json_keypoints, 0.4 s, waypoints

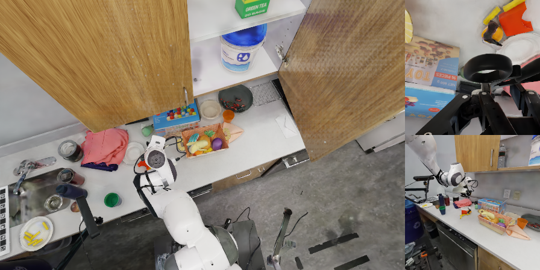R 625 207 248, 45 20 -87, -39 92 1, 32. Camera 202 4 1356, 39 -7 -92, -17 -99 0
{"arm": {"points": [571.0, 183.4, 352.6, 635.1, 183.3, 247.9, 614.5, 231.3, 248.2]}}

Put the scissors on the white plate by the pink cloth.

{"arm": {"points": [607.3, 310.5, 249.0, 669.2, 326.8, 147.0, 661.3, 345.2, 147.0]}}
